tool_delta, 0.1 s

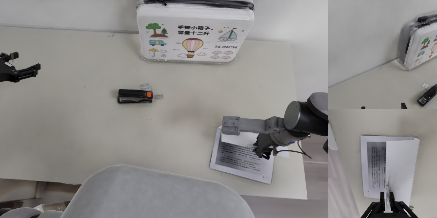R 279 707 98, -2 99 -10, 25 10 96, 9. L -373 560 307, 42 58 70, 87 -2 -50, 70. Camera 828, 0 95 30, 100 0 0

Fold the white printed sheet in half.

R500469525504500500491
